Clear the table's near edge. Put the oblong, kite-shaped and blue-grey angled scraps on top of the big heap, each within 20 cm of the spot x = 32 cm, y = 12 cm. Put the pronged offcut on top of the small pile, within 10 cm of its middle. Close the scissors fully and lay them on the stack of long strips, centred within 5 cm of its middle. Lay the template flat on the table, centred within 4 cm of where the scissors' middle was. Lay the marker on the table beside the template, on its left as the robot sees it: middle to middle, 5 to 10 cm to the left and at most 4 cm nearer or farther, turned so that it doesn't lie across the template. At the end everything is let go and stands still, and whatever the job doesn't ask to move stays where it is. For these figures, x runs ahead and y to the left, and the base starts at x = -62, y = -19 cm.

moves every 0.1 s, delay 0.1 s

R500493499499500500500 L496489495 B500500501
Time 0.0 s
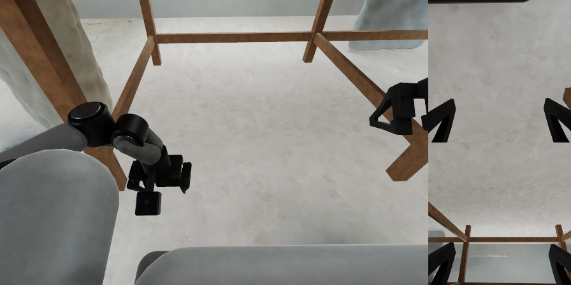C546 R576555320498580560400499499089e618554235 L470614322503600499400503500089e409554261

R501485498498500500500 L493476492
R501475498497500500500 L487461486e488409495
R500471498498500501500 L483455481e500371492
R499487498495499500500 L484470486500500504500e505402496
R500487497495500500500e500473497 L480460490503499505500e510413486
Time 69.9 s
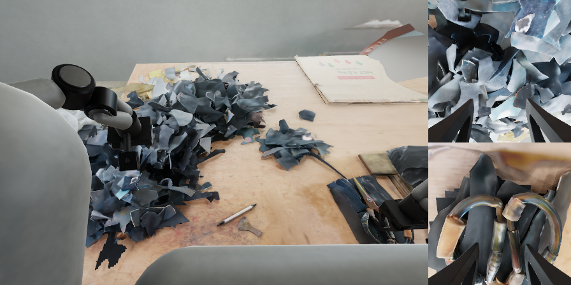C546 R621649307500600499400500492043e623536255 L447614351493596526402497482052e414534267

R488466500500496500500
R477465506502493500500
R465480505501491501500
R462494501500490501500
R461500502500490501500
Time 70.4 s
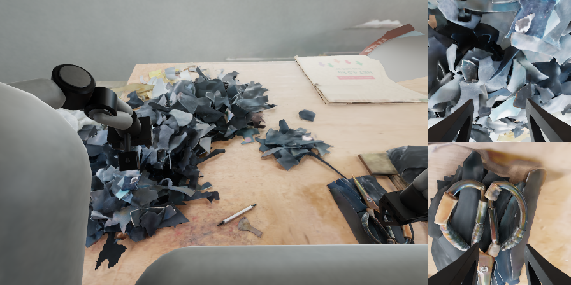C546 R615638307501600499401501483043e622527254 L447614351493596526402497482052e414534267

R459501501500489501500
R460501502501489501500
R461500503501489501500
R461499503501489501500
R460499504501489500500
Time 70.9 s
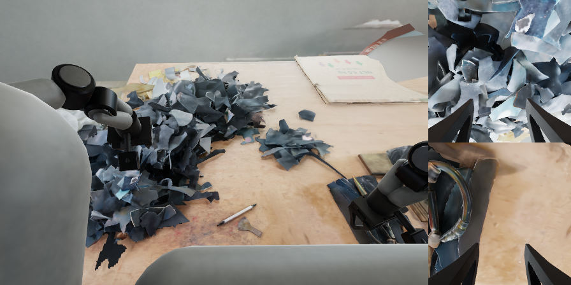C546 R597640306500600498406499467043e622533255 L447614351493596526402497482052e414534267

R460499505501490501500
R459499504501490501500
R458499503501489501500
R457499502500489502500
R457499503500489502500
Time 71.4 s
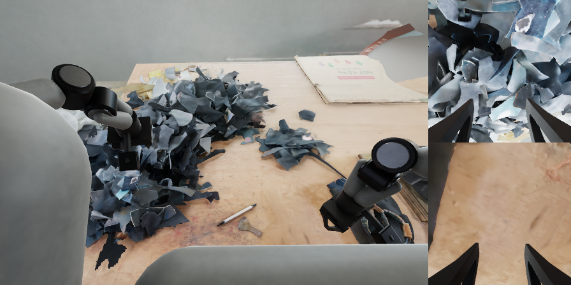C546 R580641307502600499413502450043e622545259 L447614351493596526402497482052e414534267

R458498503501489502500e489518518
R458498504501490502500e487514520
R462499507502490501500
R463500510502490500500
R460502502500489501500
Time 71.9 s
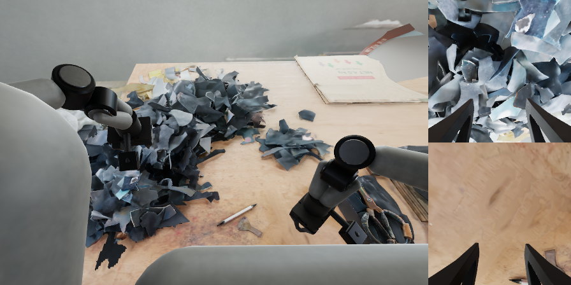C546 R559643307501600499425500434043e615557268 L447614351493596526402497482052e414534267

R460504502500489501500
R463504504501490501500e479507524
R466504503500491501500e481501523
R477500508502494501500
R482499510503496501500
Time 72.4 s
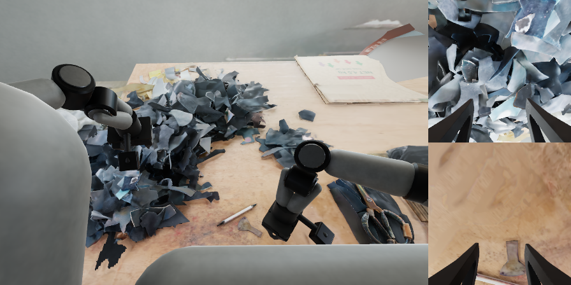C546 R542647306501600497438498422043e606564278 L447614351493596526402497482052e414534267

R484502503501496501500
R487504501500496500500e489494513
R487502501500496500500e490489514
R490498505501497500500
R491497510502498501500
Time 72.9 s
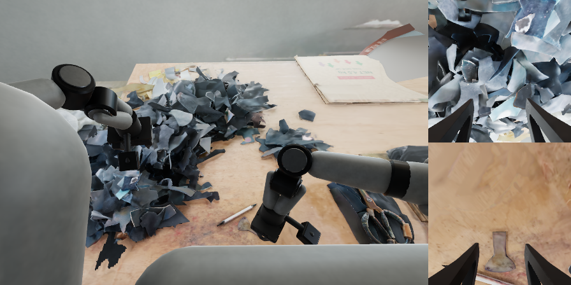C546 R536649306501600497443498418043e601565282 L447614351493596526402497482052e414534267

R492500503
R493501501500498500500e494490509
R493500501e493487511
R493497505501498501500
R495495508
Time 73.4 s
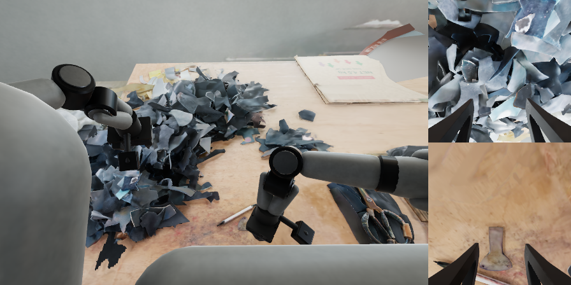C546 R533651306501600497446499416043e598563286 L447614351493596526402497482052e414534267

R498498503
R498498501
R499497501
R499497501
R498497501
R499498501
R499498501
R499498501
hold
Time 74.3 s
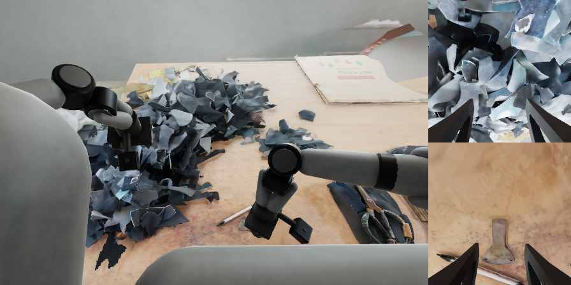C546 R532650307500600498446499416043e597563286 L447614351493596526402497482052e414534267

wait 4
R497506503
R494512506501501500500
R494510504
R494511500e491499506
R495511501e490498508
R497509503
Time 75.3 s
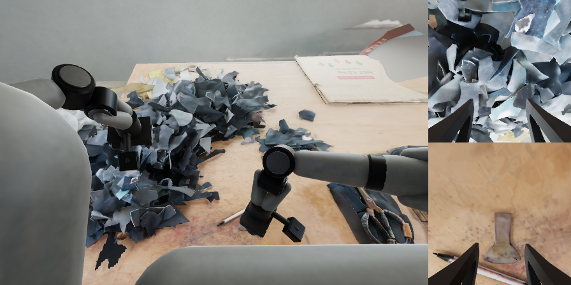C546 R530654309500600499445499416043e595565288 L447614351493596526402497482052e414534267

R497506504
R499507501
R500507499
R500507498
R499507496e496498503
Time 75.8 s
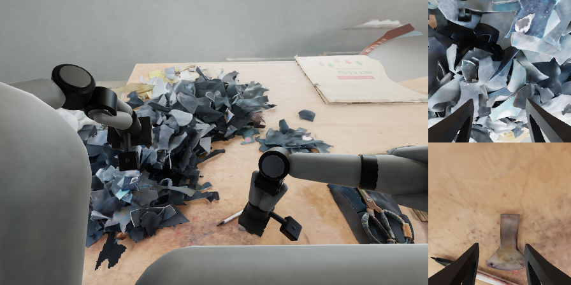C546 R529657312500600501445501416043e593565289 L447614351493596526402497482052e414534267

R499507496e496497503
R501505496
R501503500
R501503500
R501503500
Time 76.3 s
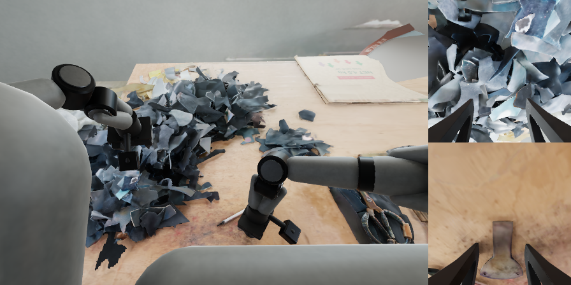C546 R529659310500600499445499416043e592565289 L447614351493596526402497482052e414534267

R501502501
R501502501
R501502501
R501502501
R501502501
R500502502
R500502502
R501501502
R501501502
R501501502
R501502502
R501502502
R501501502501500499460
R501501502501500499460
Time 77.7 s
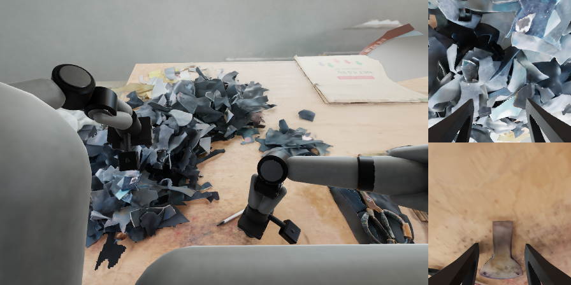C546 R529659311500600499445499416036e592565290 L447614351493596526402497482052e414534267

R498501498499500500471
R500501497499500500484
R501501497499500499484
R502501498499500499484
R502493498
R502484498
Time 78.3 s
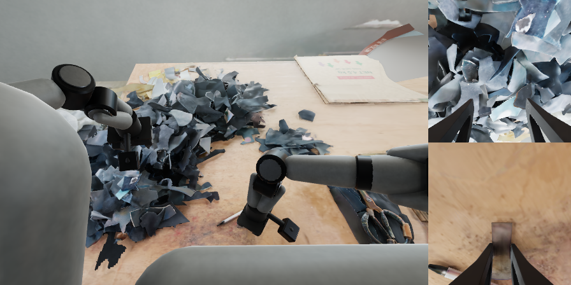C546 R529659312500600500446500416017e591565290 L447614351493596526402497482052e414534267

R507474499
R512467502
R512477505
R506489505
R501496502
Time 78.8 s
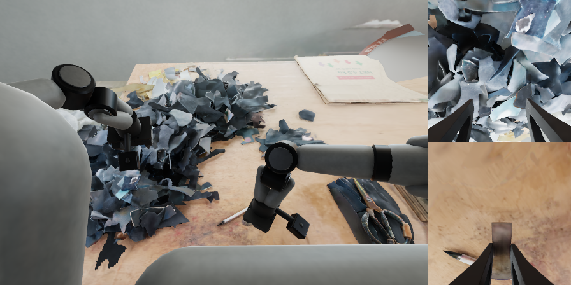C546 R532651311501600499445500416017e595559289 L447614351493596526402497482052e414534267

R500496501
R499496500
R499496500
R499497500
R499498500
R499498500
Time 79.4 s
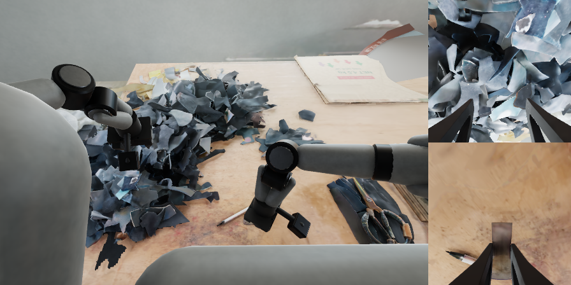C546 R532650311501600499445500416017e596558289 L447614351493596526402497482052e414534267

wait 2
R506499502500506500490
R513499505500512500490
R521500509501517500490
R526501510501520500490
R527501511501521499490
R526500511500520499490
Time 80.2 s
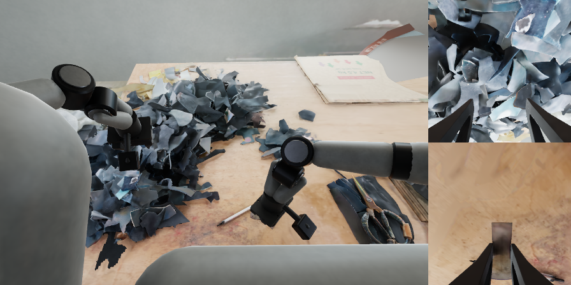C546 R538650313500600499430499429017e600556286 L447614351493596526402497482052e414534267

R525500510500520500490
R528501512501521499490
R530502511500521498490
R528502511500521499490
R526503510500521499490
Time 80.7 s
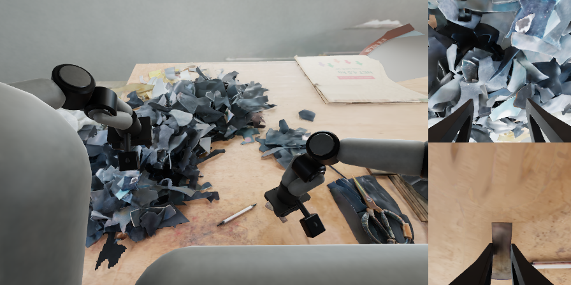C546 R549649319499600500408499460017e606551281 L447614351493596526402497482052e414534267

R526504508500521499490
R523508506500518499490
R520511505500515499490
R512509502500509499490
R507510500500504499490
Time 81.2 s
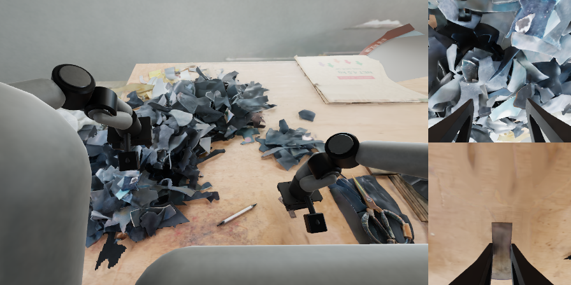C546 R558651323500600500401500486017e610549278 L447614351493596526402497482052e414534267

R504510501
R505512501
R503510502
R502508503
R502508503
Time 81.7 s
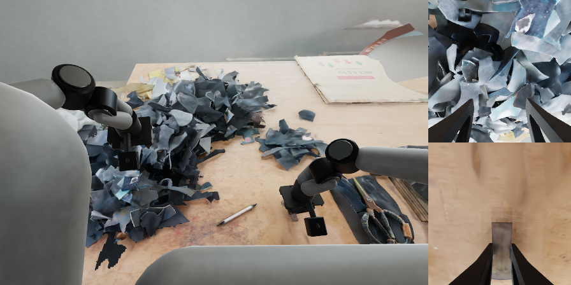C546 R560655322501600499400501490017e609551277 L447614351493596526402497482052e414534267

R503508503
R503508502
R502505502500501500516
R502503502500501500516
R501501502500500500514
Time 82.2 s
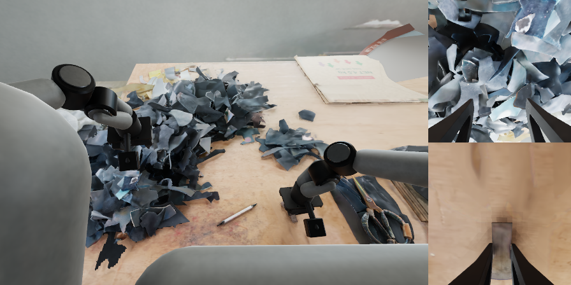C546 R561658322501600499400501490017e609553278 L447614351493596526402497482052e414534267

R501501501
hold
R502501500
hold
hold
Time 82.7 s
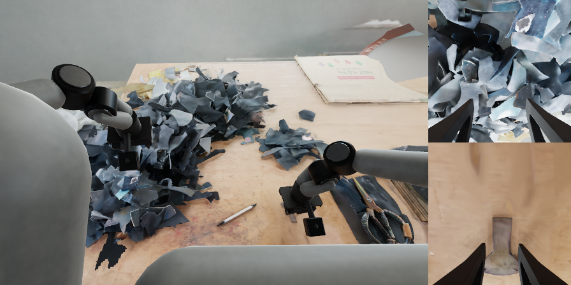C546 R561658323500600499400500491030e609553278 L447614351493596526402497482052e414534267

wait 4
R500485500
R500470500
R493465501501504500500
R490468504502509499500
R482483501501515500500
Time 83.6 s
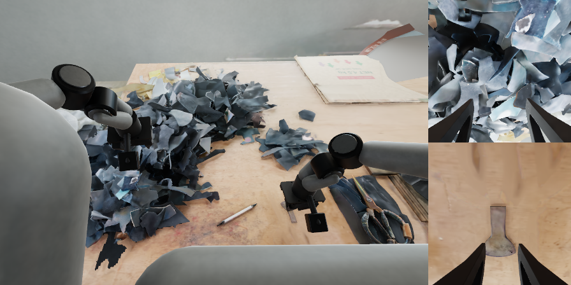C546 R559650323500600500400500494030e610549277 L447614351493596526402497482052e414534267

R478493498500518500500
R476498499499519500500
R472499497499518501500
R470501495499518501500
R470501494499519501500
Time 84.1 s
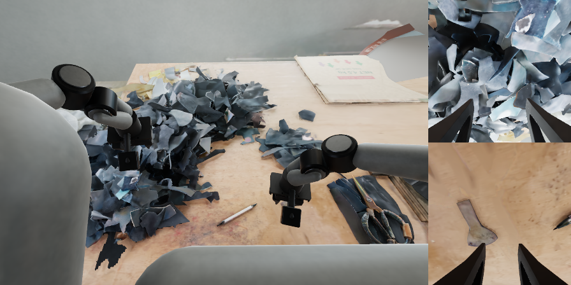C546 R550647324501600501404501526030e610550277 L447614351493596526402497482052e414534267

R471501495499519501500
R471501495498519501500
R470500494498518501500
R469500494498518501500
R469500494499518501500
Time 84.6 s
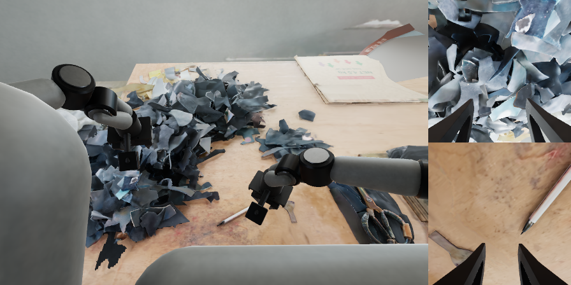C546 R538648324502600502418501558030e606558279 L447614351493596526402497482052e414534267

R470500494499518501500e486526503
R479499494498510501500e491518501
R482500495499509502505
R484499499500511501505
R485498499500511500500
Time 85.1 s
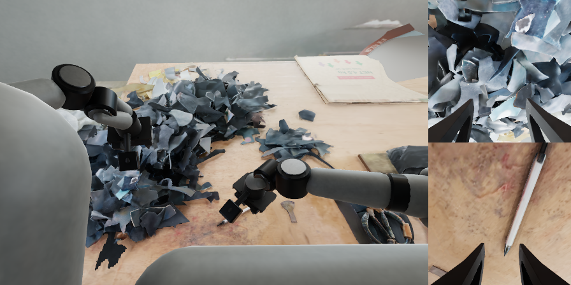C546 R528649322501600500435501576033e601567281 L447614351493596526402497482052e414534267

R485498497499506501500
R489499497499505500500
R492499498499505500500
R492500497499505500500
R493500498499505500500
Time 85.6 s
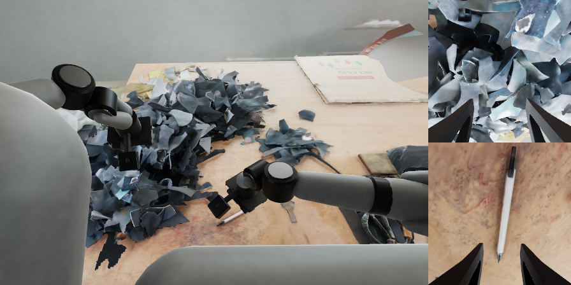C546 R522649322500600500444500583035e597572282 L447614351493596526402497482052e414534267

R493500498499505499500
R492500498499505500500
R494499497499503500500
R498499498e497495504
Re499494504
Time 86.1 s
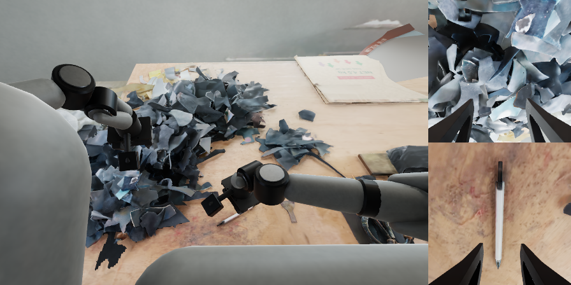C546 R519649322500600500450500587035e594574283 L447614351493596526402497482052e414534267

hold
R500497502
R500497502
R499497501
R499498500
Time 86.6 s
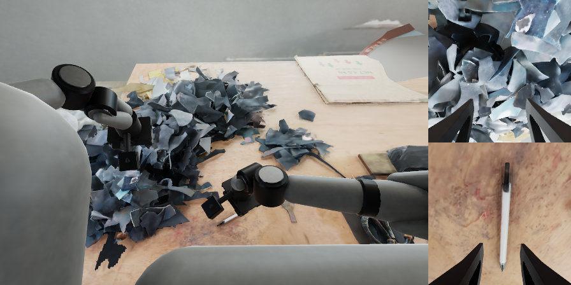C546 R519650321501600499450502587035e594573283 L447614351493596526402497482052e414534267

hold
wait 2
R501506500
R501512501
R501516501500501500500
R500516499
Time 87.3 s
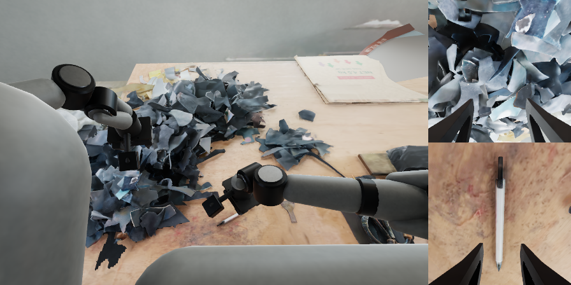C546 R520652323501600500451500587035e593574283 L447614351493596526402497482052e414534267

R499514498
R500511499
R500508499
R499507499
R499506499
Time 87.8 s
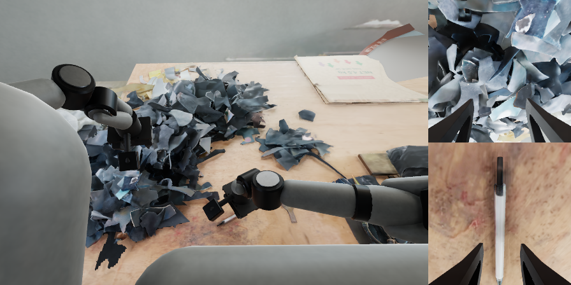C546 R520657322501600500452501588035e592576283 L447614351493596526402497482052e414534267

R499505499
R500503498
R500503499
R500502499500500500465
R500502499500500500465
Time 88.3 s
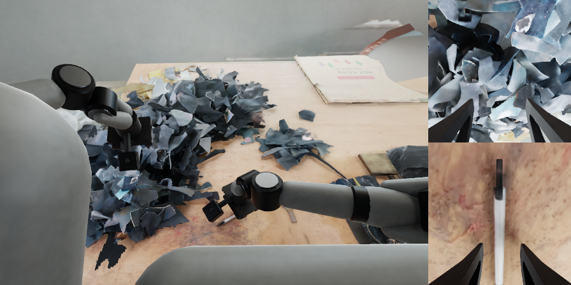C546 R520658322501600500452501588028e592577282 L447614351493596526402497482052e414534267

R500502499500500500479
R500502498500500500493
R500501498499500500493
R500501498499500500493
R501494498
R501486498
R505474500
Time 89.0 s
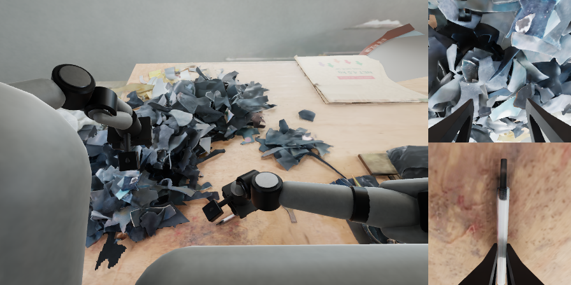C546 R519658322500600499452501588008e592577282 L447614351493596526402497482052e414534267

R511467502
R511477503
R506491501
R502498500
R501498500
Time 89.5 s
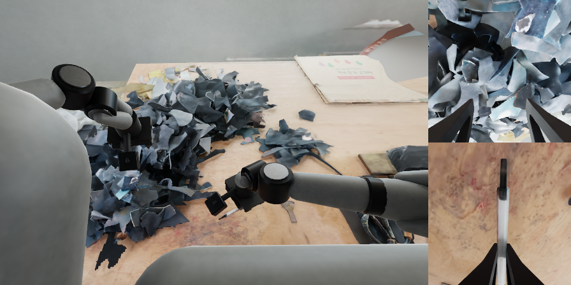C546 R521649323500600500451500587008e595572283 L447614351493596526402497482052e414534267

R501497499
R501498499
hold
R505499501500495500493
R509499501500489500493
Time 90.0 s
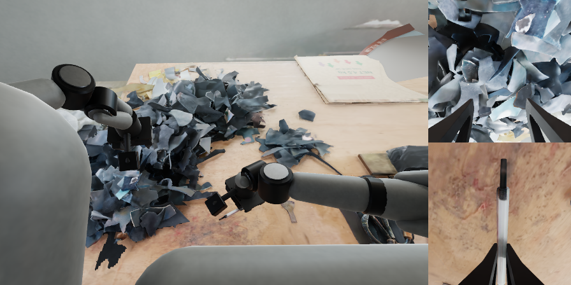C546 R522649322500600499451501587008e596572283 L447614351493596526402497482052e414534267

R515499504501484500493
R516498508502483500493
R517498507502482500493
R517499506501482500493
R520499507501482500493
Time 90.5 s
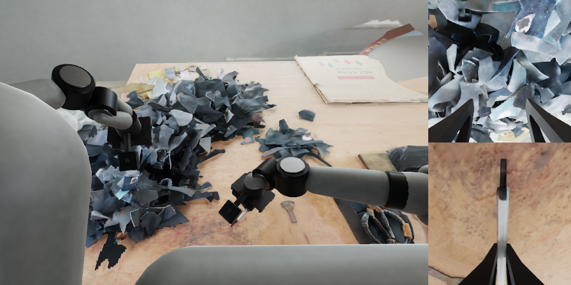C546 R527649322500600498428501569008e601566281 L447614351493596526402497482052e414534267

R519499508501483500493
R518499507501483500493
R517500506501482500493
R516501506501482500493
R514502507502482500493
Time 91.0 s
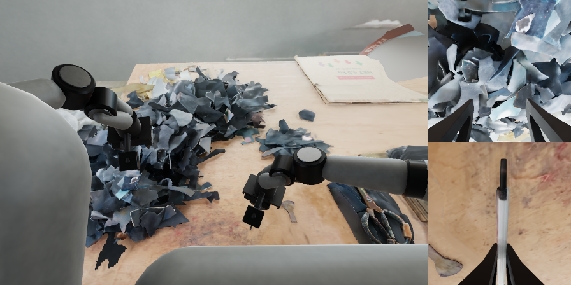C546 R535650323499600497410501543008e605559281 L447614351493596526402497482052e414534267

R513505508502484499493
R512507507502487499493
R507505506502493500493
R501504504501497501493
R500506503
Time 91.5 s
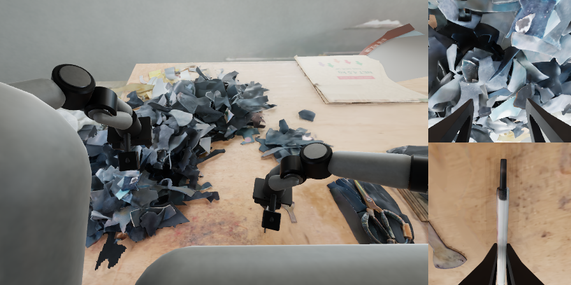C546 R541654324501600498403501525008e605558281 L447614351493596526402497482052e414534267

R501508503
R500507502
R499507501
R499507501
R500507501
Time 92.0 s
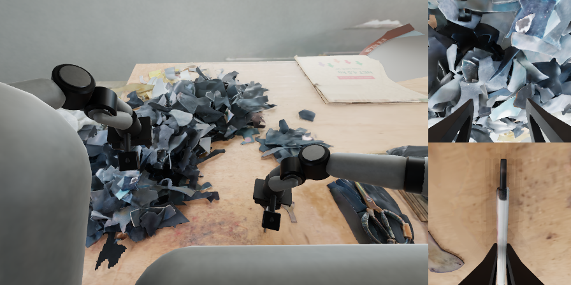C546 R542657326501600499403501524008e604559282 L447614351493596526402497482052e414534267

R499505501
R499502500501499500516
R499500501501499500516
R499500500501500501514
hold
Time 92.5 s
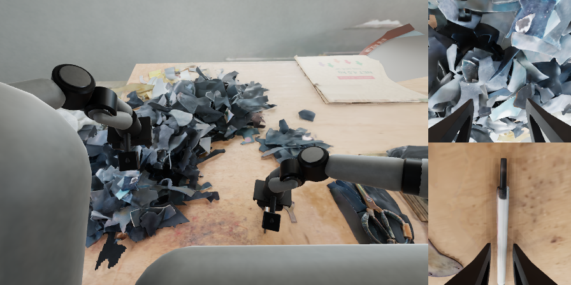C546 R542658326501600499403501524021e604560282 L447614351493596526402497482052e414534267

hold
hold
hold
hold
hold
hold
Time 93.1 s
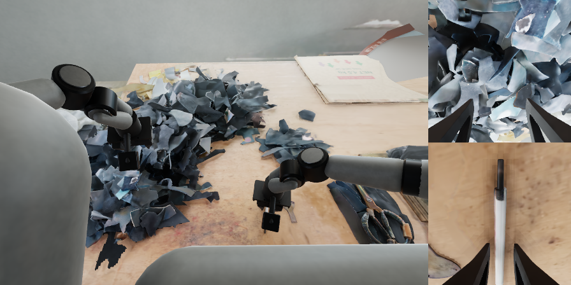C546 R542658326500600500403500524022e604560282 L447614351493596526402497482052e414534267

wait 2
R500485500
R500469500
R492466489499497499500
R485471480499494498500
R478486469497493499509
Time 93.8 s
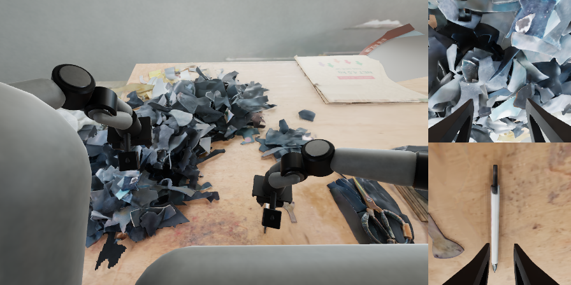C546 R539649324500600501402500521022e606556281 L447614351493596526402497482052e414534267

R477496468497493500509
R478501471498494500505
R485500481498496500500
R485501481498495499505
R483501477498494499505
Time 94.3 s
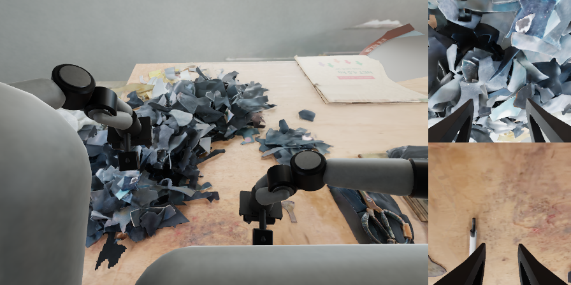C546 R529647310499600496401500511030e605556281 L447614351493596526402497482052e414534267

R476501469498492500500
R482500479498495500500
R485501481499496499506
R482501478499495499506
R476501468498492500500
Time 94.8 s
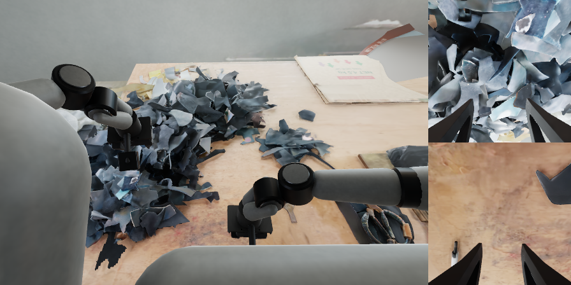C546 R521648300501600495400501502038e601561282 L447614351493596526402497482052e414534267

R482500479498494500500e493514500
R485500482499495500506e492514500
R482501478499494500506
R480501472498493499500
R482499478498495500500
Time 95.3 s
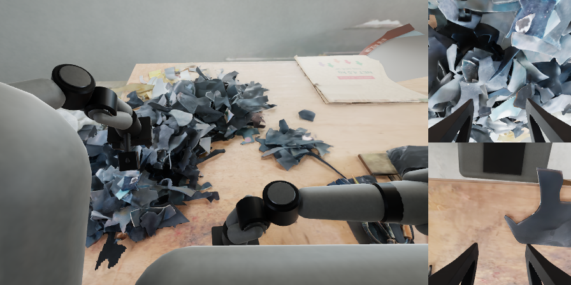C546 R512649287502600492400501491044e597567283 L447614351493596526402497482052e414534267

R487499486499497500505
R490500487499497499505
R492501486499497499500e490500506
R492501490500497500500e491498508
R496501495
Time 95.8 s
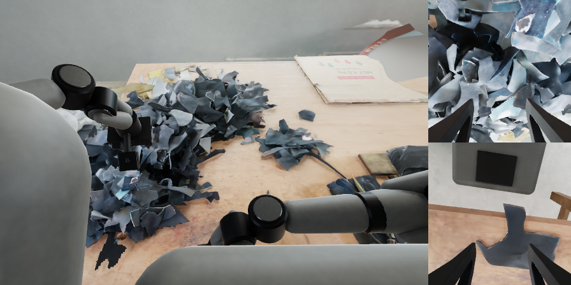C546 R505649278501599489401500485049e592572284 L447614351493596526402497482052e414534267

R497500500500499499500
R497500498
R498501496500498499500
R499502495e493495507
R499502495e493494508
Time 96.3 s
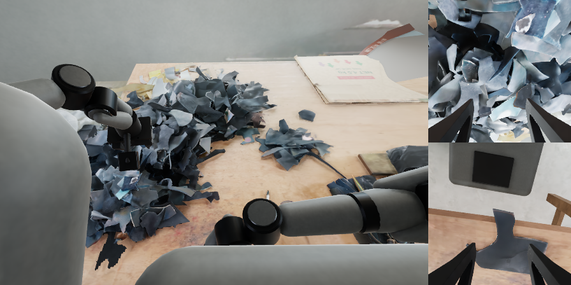C546 R502648277500599489401499483049e590572285 L447614351493596526402497482052e414534267

hold
hold
R503501500
R503501500
R502500500
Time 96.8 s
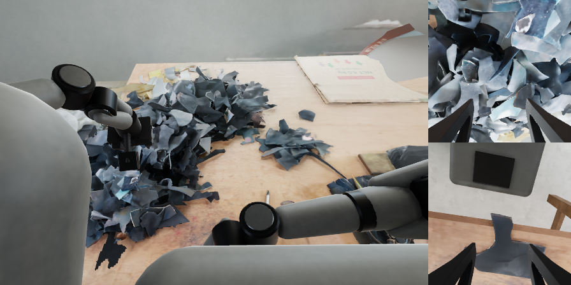C546 R502649275501599490402500482049e588571287 L447614351493596526402497482052e414534267

hold
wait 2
R500506500
R499513500500501499500
R498515500500502500500
R496512498
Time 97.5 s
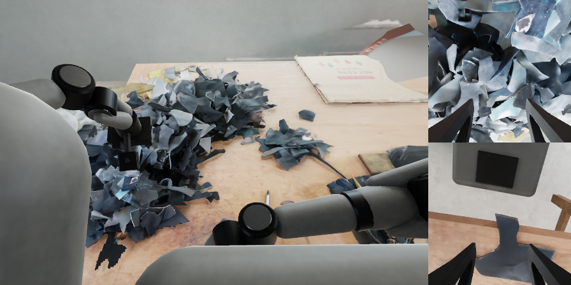C546 R503652276503599490401502484049e588572287 L447614351493596526402497482052e414534267

R497508498500501501500
R498507499
R497506499
R498506499
R498505499
